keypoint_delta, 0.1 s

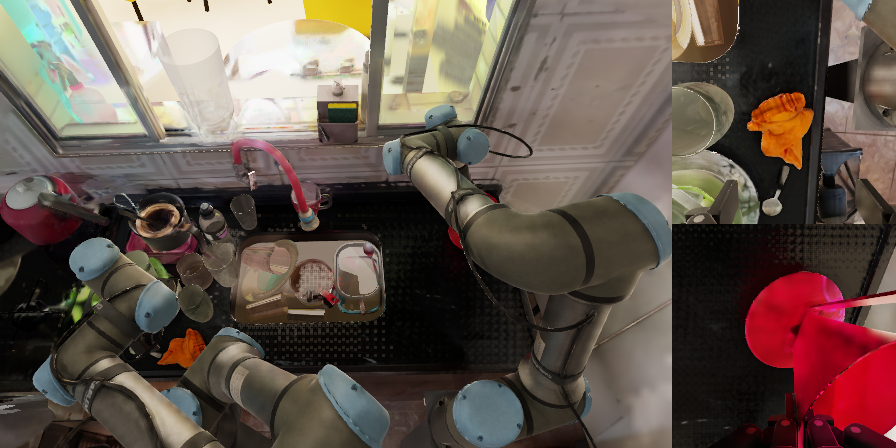R 338 935 630, 36 87 -35, 93 -31 17, 5. L -430 902 305, 1 100 -9, 7 -9 -99, 88. Camera 1179, -2 84 55, 100 2 0

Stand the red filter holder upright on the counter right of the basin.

R500503500505499503495503501 L500500500500500500500500500
